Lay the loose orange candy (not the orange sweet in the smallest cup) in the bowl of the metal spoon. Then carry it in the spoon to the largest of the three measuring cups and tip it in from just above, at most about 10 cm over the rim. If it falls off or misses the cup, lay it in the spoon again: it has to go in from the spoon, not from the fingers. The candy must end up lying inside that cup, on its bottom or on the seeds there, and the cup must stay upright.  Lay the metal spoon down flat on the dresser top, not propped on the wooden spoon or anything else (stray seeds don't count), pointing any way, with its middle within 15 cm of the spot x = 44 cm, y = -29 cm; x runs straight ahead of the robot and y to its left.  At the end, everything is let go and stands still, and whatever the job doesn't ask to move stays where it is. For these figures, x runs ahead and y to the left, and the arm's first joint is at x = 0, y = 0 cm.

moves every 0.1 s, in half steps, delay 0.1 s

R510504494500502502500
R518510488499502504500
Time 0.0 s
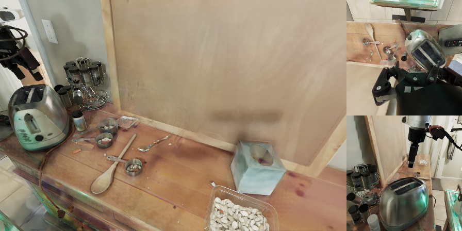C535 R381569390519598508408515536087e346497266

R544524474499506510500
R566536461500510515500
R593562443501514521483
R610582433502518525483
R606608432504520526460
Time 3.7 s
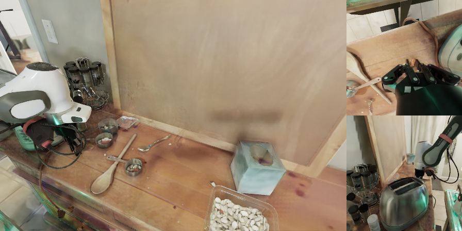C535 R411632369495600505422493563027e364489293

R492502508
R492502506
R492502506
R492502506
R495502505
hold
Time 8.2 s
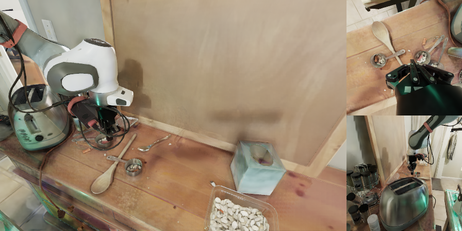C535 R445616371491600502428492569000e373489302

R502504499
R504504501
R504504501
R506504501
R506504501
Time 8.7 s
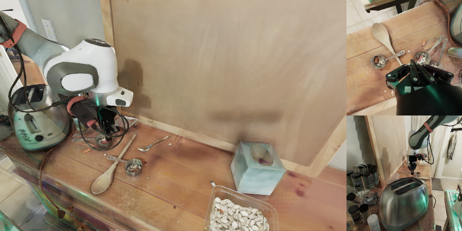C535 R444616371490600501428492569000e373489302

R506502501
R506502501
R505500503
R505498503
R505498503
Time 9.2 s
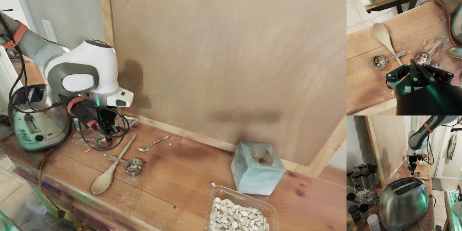C535 R444616371491600500428493569000e374490302

R503498503
hold
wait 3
R489496495502502499500
R479492493
R451484483503506495500
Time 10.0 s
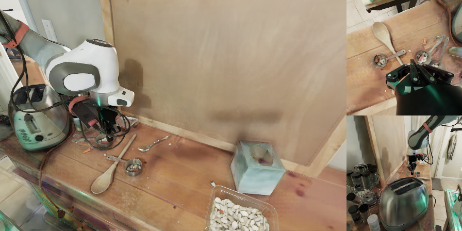C535 R445616371491600501429493570000e373489301

R420474473504508493500
R392476470505510489514
R374478470507510487509
R376498483508510485518
R384520495508510485510
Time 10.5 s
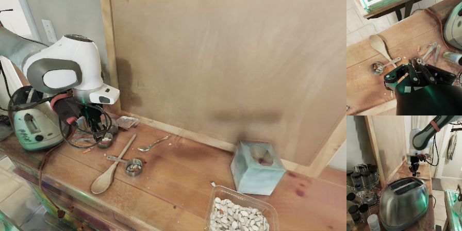C535 R430614369494600500432497574012e365489294

R409546508507510487512
R430564515507508489500
R457568514506506491500
R477566511505504495500
R488554505
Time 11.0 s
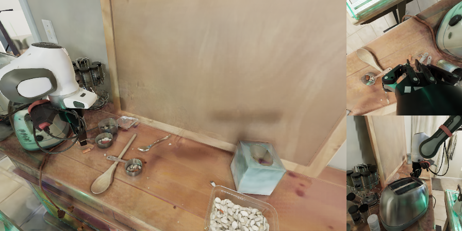C535 R418622371500600501436499577024e360489291

R495544505
R497534505
R495528503
R495520503
R495514503
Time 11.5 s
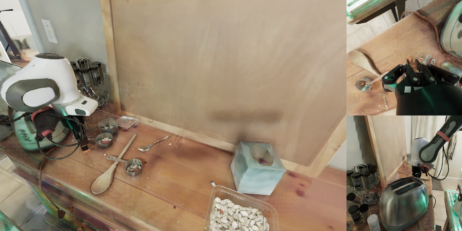C535 R418627371500600501436499577024e364489295

R493510502
R494508500
R494506500
R494506500
R494506500
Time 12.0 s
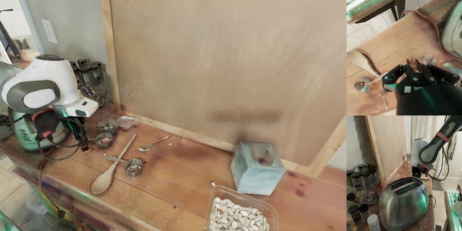C535 R418628371500600502436499577024e364489296

R494504500
hold
hold
hold
R502496499
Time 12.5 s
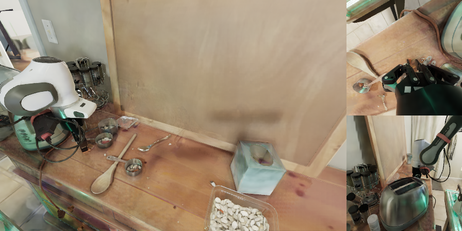C535 R417629372501600503436499577024e364489296

R502496499
hold
hold
hold
hold
hold
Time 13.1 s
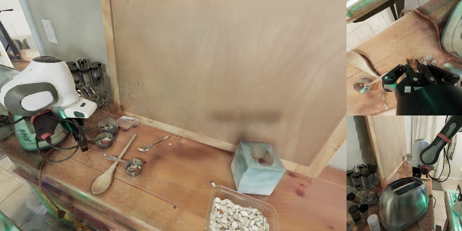C535 R418629372501600503437498577024e364489296

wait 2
R503504497498500501500
R507506496495500503500
R509512496493500502500
R511516497493498502500
R513522497493498502500
R513524499493498502500
R515524500493498502500
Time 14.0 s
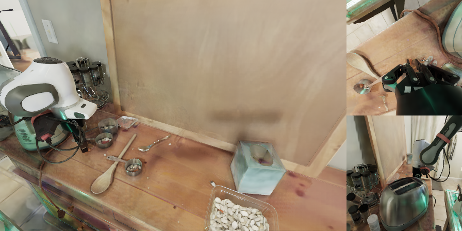C535 R417630371500600502437499578024e365489297

R515524504
R517518506
R518514509
R518510509
R518508509
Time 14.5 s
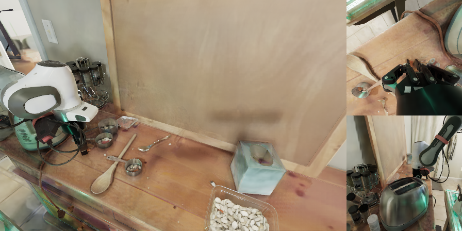C535 R417632370499600500437499578024e366489299

R518508509
R518508509
R517508506
R514508503
R510504501
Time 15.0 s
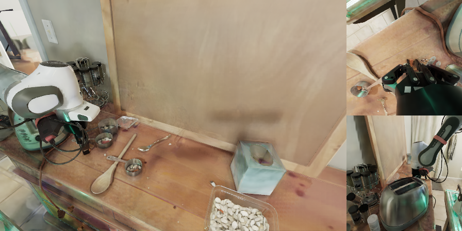C535 R419633371499600500437500577024e367489300

R504502499
R499502496
R497502495
R497502497
R497502497
R497502497
R497502497
R497502497
R497502497
R497502495
R497502497500500500475
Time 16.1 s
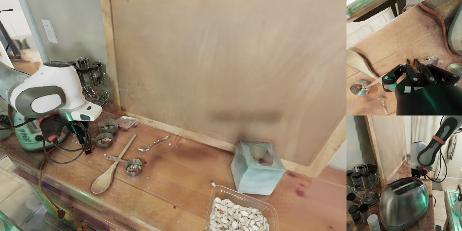C535 R420633372500600500436500577024e368489301

R497502497500500500475
R497502495500500500479
R498502493500500500489
R498502493500500500492
R498502493500500500492
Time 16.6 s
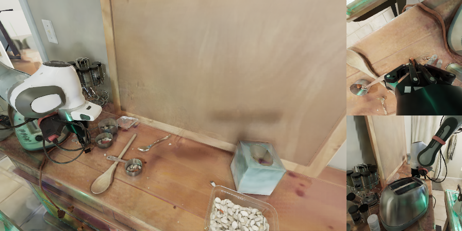C535 R420633372500600500436500577008e368489300

R497502495500500500492
R497502495
R497502495
R497502495
R497502495
R498492493
R498484493
R503462488
R506442483500498502492
R523424473497494503492
R540412467497492505492
R565414471497492505492
R584422480496492507492
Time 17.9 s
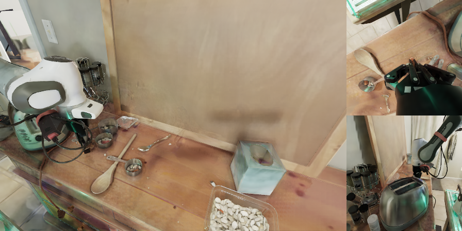C535 R424626366498600497434501575008e366489297

R612438498496494509492
R632452515493496513492
R651468533488498514492
R661484548486498513492
R662498560486500513492
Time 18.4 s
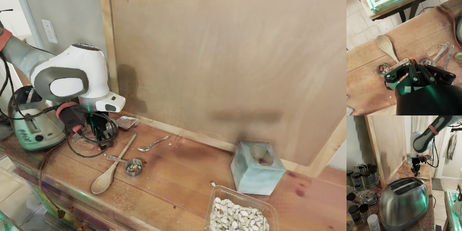C535 R446618364493600494432500573008e374490302

R658506568488500515492
R643508570490502514492
R629508570492502515492
R601510563495502511492
R581510556496502509492
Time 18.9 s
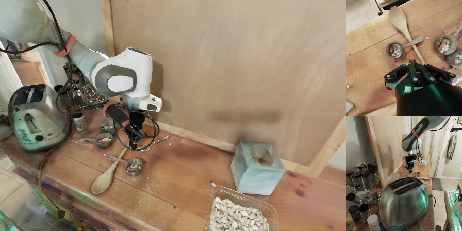C535 R471623371488598486432502574008e392497319

R553512544498502508492
R532510537500502506492
R517502531502500507492
R507494529
R503488528
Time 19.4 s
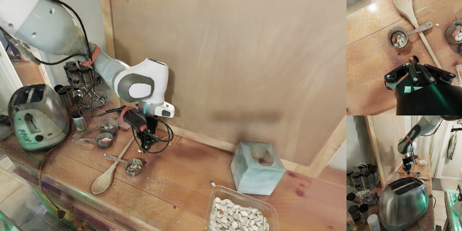C535 R477631372485598484432502573008e400503327

R501484527
R501482527
R501482527
R499482527
R499482527
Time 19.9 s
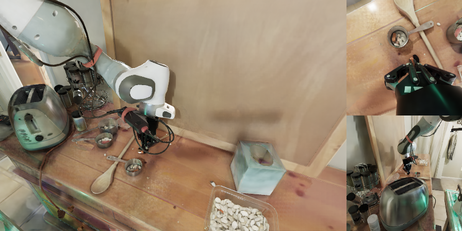C535 R477631372485598484432502573008e401504327

R499482527
R500482523
R499484518
R499486510
R499492504
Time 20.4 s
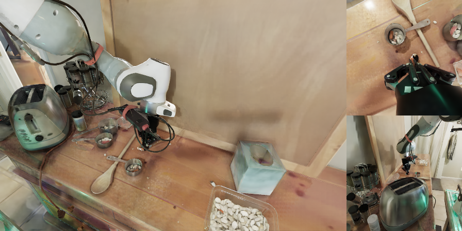C535 R477630376484598486432499574008e401504328

R500496498
R501498494
R501500496
hold
hold
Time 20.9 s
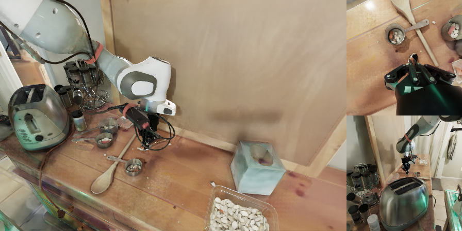C535 R477629376484598486433500574008e401504328

hold
hold
R498500500500500498514
R498500500500500498511
R498500500500500498510
hold
